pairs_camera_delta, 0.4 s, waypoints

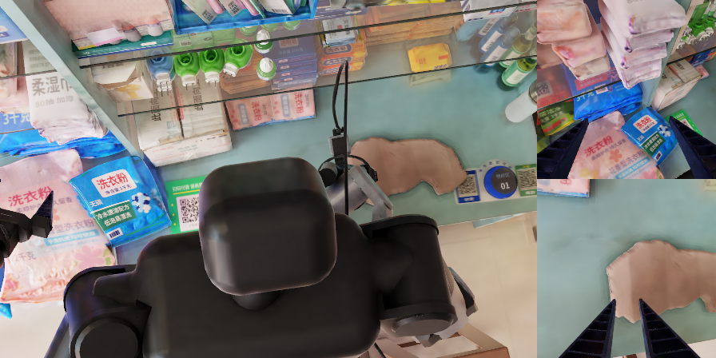R 193 -11 1558, 13 -21 97, 97 -19 -17, 31. L -457 18 1247, 21 -70 68, 97 24 -6, 103. Camera 1628, 0 -17 -99

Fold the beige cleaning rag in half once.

R: position x=-16 y=+15 z=+56 rotation rx=-0.3 ry=+0.1 rz=-0.2 grip=-1
